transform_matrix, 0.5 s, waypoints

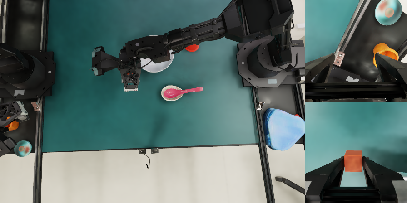R -42 67 66, 1 18 -98, 100 1 1, 26. L -207 436 121, -5 1 -100, -49 87 3, 67. Camera -276 -12 764, 19 -1 -98, -5 -100 0
right matrix: -0.012 1.000 0.006 -0.042 0.983 0.010 0.182 0.067 0.182 0.008 -0.983 0.066; gripper: 0.026
left matrix: -0.872 -0.487 -0.047 -0.207 -0.488 0.873 0.012 0.436 0.035 0.033 -0.999 0.121; gripper: 0.067

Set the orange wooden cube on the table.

right matrix: 0.007 1.000 0.005 0.003 0.969 -0.008 0.248 0.137 0.248 0.003 -0.969 0.050; gripper: 0.010
left matrix: -0.977 -0.212 -0.014 -0.197 -0.212 0.977 0.015 0.506 0.011 0.018 -1.000 0.114; gripper: 0.068
